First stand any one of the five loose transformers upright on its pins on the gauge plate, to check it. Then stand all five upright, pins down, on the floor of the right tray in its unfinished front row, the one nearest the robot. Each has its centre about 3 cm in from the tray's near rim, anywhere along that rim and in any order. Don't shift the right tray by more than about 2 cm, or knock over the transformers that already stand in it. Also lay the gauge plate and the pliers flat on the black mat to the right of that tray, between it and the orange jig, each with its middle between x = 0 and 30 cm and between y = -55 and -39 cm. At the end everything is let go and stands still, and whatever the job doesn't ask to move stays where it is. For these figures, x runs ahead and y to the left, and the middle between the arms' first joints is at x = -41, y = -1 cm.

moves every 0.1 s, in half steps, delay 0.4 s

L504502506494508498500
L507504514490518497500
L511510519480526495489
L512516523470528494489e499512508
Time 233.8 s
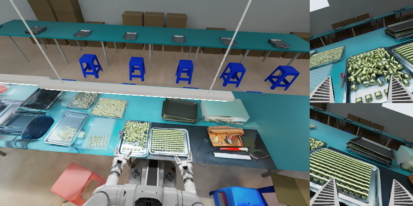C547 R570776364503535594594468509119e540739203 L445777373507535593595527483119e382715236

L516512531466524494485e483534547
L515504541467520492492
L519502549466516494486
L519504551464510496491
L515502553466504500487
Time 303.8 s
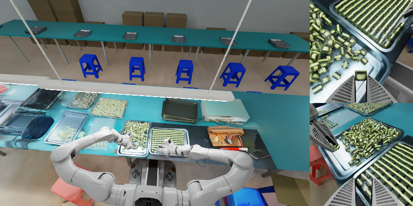C547 R515787379439570539564513576035e626684304 L468795381544589515556486418023e383675318

R453514493517456517500e478548556 L550506491515544481500
R455520489515458515500 L547508489515544481500e532504554
R465520488513468511500 L536506492511534485500
R473518490508476507500 L524506492507526492500
R485512491504486504500 L512506497504514496500
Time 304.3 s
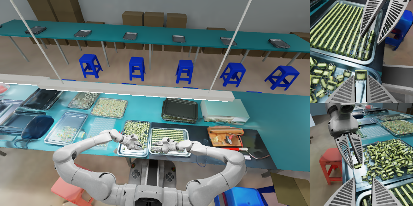C547 R502785381418553521528505596035e625696309 L482795380564577506517493402023e383680320

R494508494 L504506498
R498506496 L498504498
R498504498
R500502496
hold
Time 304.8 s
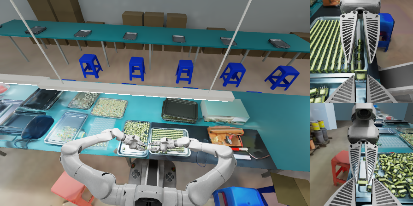C547 R496787380411545507507498600035e619703319 L489795379571570496495500400023e388681329

hold
hold
hold
R492508499
R484516497
R482520499
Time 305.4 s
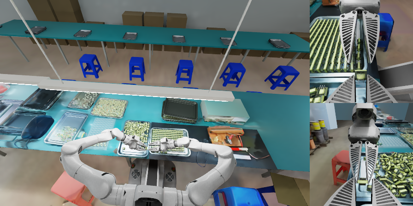C547 R496787380411545506506498600035e619703320 L489796379571570496494500400023e388681329

R484520503
R488516505
R490512503
R496506504
R500502504 Le506490504
R500502506500502500482 Le506490504
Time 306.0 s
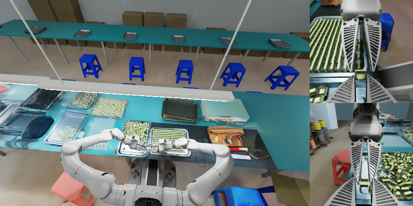C547 R492790379411545506506498600035e618705322 L488796379571570496494500400023e388681329

R500500506500502500482 L502494506
R500500506500502500492 L502496504
L502498504
L502498504
hold
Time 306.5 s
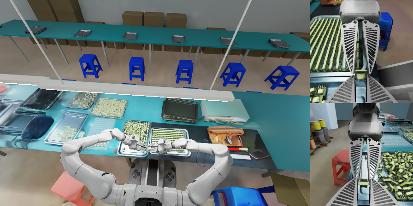C547 R491792379411545506506499600024e617706323 L488796378571570495493500400023e389680330

R500500500500500500506 L502498502500498500514
L502498500500500500509
L500500498500500500505
L500502494
L500502494
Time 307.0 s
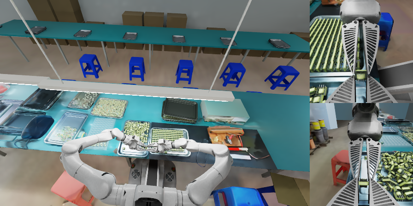C547 R491792379411545506506498600022e617706323 L488796379571570496494500400024e389680330

L500502494
R512490499 L490490495
R522480499 L478480497
R538478502494514494500 L460482507497486508500
R548482505489528489500 L448490509491472515500
R557484508485540485500e543474419 L445492514487460519500
R559484510483544485500e539482413 L441494518485452521500
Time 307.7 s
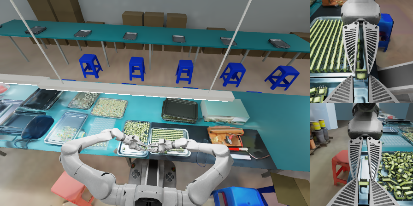C547 R492791379411545506506499600022e618705321 L488794378572570496494500400031e388680328

R563490506483546483500 L439500514485450523500
R561490508483546483500 L439504512485452523500e492478470
R559490508483546483500 L436508508483454521500e501472488
R559494506483546481500 L433506512483454523500
R558496502483544481500 L433510512484454525500
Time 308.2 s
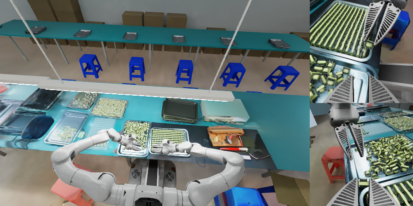C547 R506790378421557523534510594022e626699307 L476793379561579506524489403031e383677318

R558500500483544481500 L432514506484456525500
R558504500483544481500 L430520504482454525500
R556504500483542481500 L430522504482454525500
R556508498483544481500 L430524504482456525500
R556508500483544483500 L430522504482456525500
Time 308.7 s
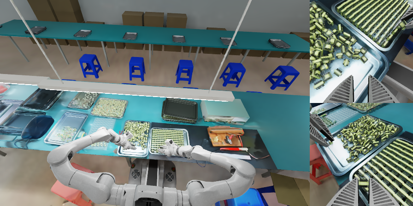C547 R521791378445573540571516569022e629697297 L463794381542589515563483424031e383671316

R554514499481544483500 L432524506482454525500
R554518499481544481500e472458562 L434526508482456525500
R554524499481542481500 L438528506484458525500
R550528501483540481500 L440530506484458525500e539504546
R534528500487532487500 L452532505489470517500e522518535
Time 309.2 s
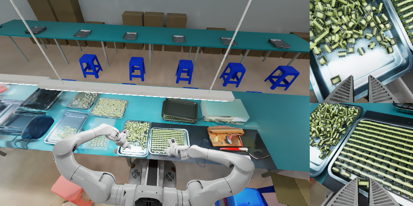C547 R536793378475587542594511533022e626690304 L448798381519598511591487460031e391665323

R520528499489524491500e457464555 L464538500493484510500
R510516499494512494500e470466534 L478524497496494506500
R505498510 L488510499
R500496506 L492504499
R500496506 L492502499
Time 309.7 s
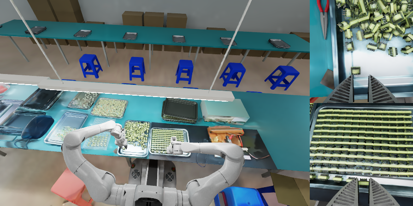C547 R547799376500595533600501499022e619684318 L437804382501600502600499492031e399663333

R500496506 L492502499
R500496506 L492502499
R498496504 L494502498
hold
hold
hold
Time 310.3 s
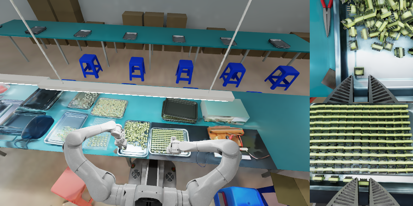C547 R548800376503595531600499496022e616680321 L435806382499600501600501494031e400664335

hold
L498512500
L496522502
Re486468505 L500526504
Re482460507 L502524506
R500510506 L504520506
R500530504 L504516506
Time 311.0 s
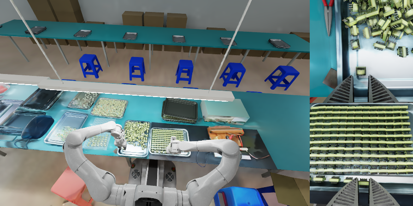C547 R548800377503595531600499496022e615680322 L434808382498600500600502494031e401665335

R500540500 L506508506
R502542496e479492521 L506502506
R502534494e479486519 L506498506e494508498
R502524498 L506498506e492508497
R502516496
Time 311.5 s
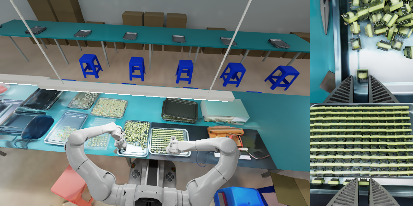C547 R548802378503595532600499495022e613677324 L434813382498600500600502494031e401668337

R502510494
R502506496500500500514 L500500500500500498485
R502506496500500500509 L500500500500500498485
R502506494498500500504 L502498502500500498494
R503508492 L502498502500500500495
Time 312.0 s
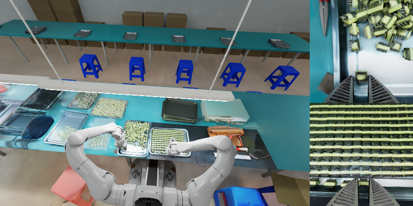C547 R547807378503595532600499495022e611677327 L434813383498600501600502494031e400668337

R502504496 L502500500500500500495
L502500500500500500495
L500500500500500500505
hold
R500478502 L500478500
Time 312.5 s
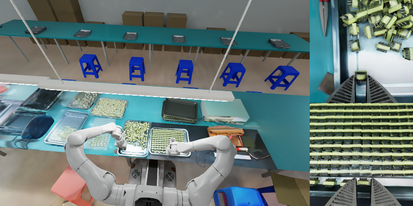C547 R548808378503595531600499495030e610677327 L434813383499600501600501494023e400669337

R500456500 L500456500
R492442503506486506500 L512444499504512494500
R484440503513474511500 L520442499509526487500
R468444504519462515500e543482425 L538450500515538483500
R454446507521456517500e547500423 L552458499517542479500
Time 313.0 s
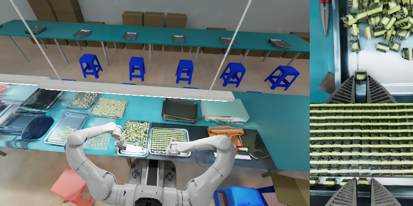C547 R548806377503595531600499495030e611676325 L434811383499600501600501494023e399668336

R446456503521454519500 L562470492517544477500
R442466504521456519500 L563478490517546477500e453534453
R438472502521454519505 L565484488517546479500
R438478502519454519505e536576444 L563492482515544479500
R442484504519456519505e535592448 L565494482515544479500
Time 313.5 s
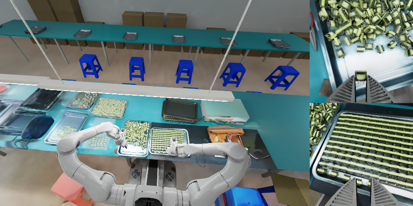C547 R541794378483590540597508524030e620673311 L442800383512599510594492466023e391666326

R444494500517458519500 L567494484515546479500
R442498496517456519500 L569494488515546477500
R442500498519456519500e506552498 L569496490517546477500
R444504498519456519500e501554510 L569498488517546477500
R444508496517458519500 L569498486515546477500
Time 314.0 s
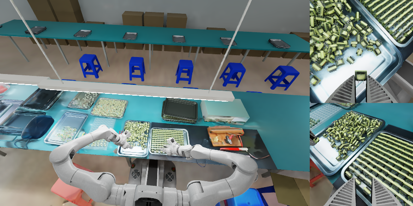C547 R526788379451577542577514563035e627685299 L457796382534593516570486430023e383674317

R441512494517456517500 L565500488515546479500
R439514492517454517500 L563504490517546479500
R441516490517454517500e474542570 L561506488517544481500
R443518488515456515500e468550568 L557508486515544481500e536498560
R457522485511466511500 L545506489511534485500e536496556
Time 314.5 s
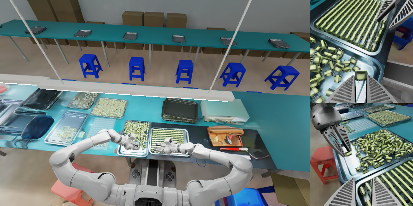C547 R510785381426560530544510589035e627695302 L474795381557582510533489406023e381680316

R469520486506476508500 L532506492509526491500
R483512491504488504500 L516504495504514496500
R494508494 L504504496
R498504496 L500504496
hold
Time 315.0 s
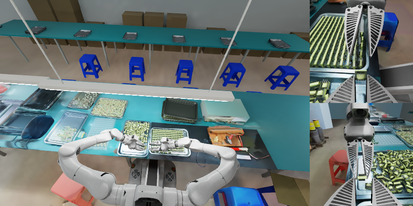C547 R497786380412546509510500599035e621702316 L487795379570571499499500400023e387680327

hold
hold
hold
hold
R492508499
R484514499
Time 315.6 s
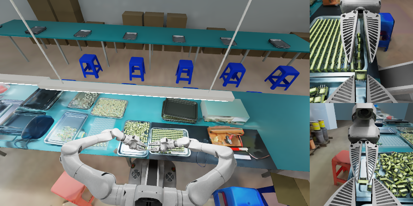C547 R496787379411545507507499600035e620704319 L488796379571570496495500400023e388681329

R482518499
R482516499
R486514499
R490512499
R494506500 Le506490506
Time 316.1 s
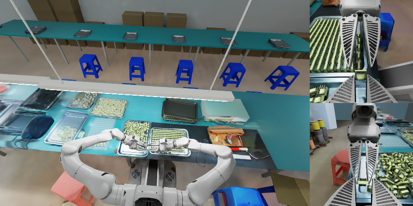C547 R494789380411545507507498600035e619705320 L489796379571570496494500400023e388681329

Le506490506
R500500500500500500482 L503492510
R500500502500500500482 L500496506
R500500502500500500491
R500500500498500500495
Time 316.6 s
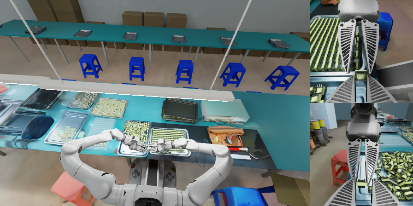C547 R491791379411545506506498600035e617706322 L488796378571570495494500400023e389681330

R500500500498500500495
R500500500500500500495
R500500502500500500505 L500500500500500500514
L500500500500500500508
L500500500500500500505
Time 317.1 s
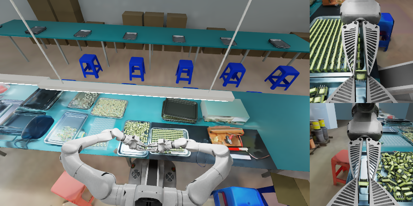C547 R491791379411545506506498600022e617706322 L488796379571570496494500400023e389680330

hold
hold
hold
R512490497 L490490501
R522478497 L480478501
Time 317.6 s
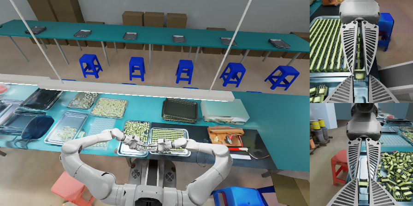C547 R491791380411545506506498600022e617706322 L488796379571570496494500400031e389679330

R542478499494514494500 L450476505505510514500
R556484502489528491500 L427484511510518525500
R567486506485540487500e546478411 L407490518514524535500
R569486508483544483500e540484403 L397496517515526539500
R572490505483546481500 L395500517517528541507
R570490506483546481500 L395502517517528541507
R571490508483546483500 L397504515515528541507
